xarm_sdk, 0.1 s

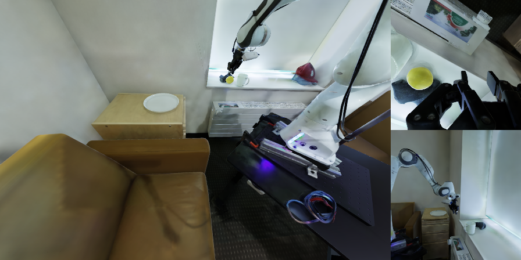R 576 -230 381, 21 -9 -97, 15 99 -6, 34. Camera 105 628 682, 48 -50 -72, -69 -73 5
arm.set_servo_cartesian([576.5, -230.1, 381.3, -176.7, 12.9, 171.9])
arm.set_gripper_position(338)

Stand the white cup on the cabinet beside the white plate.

arm.set_servo_cartesian([550.7, -311.7, 392.0, -176.0, 10.2, 159.9])
arm.set_gripper_position(394)
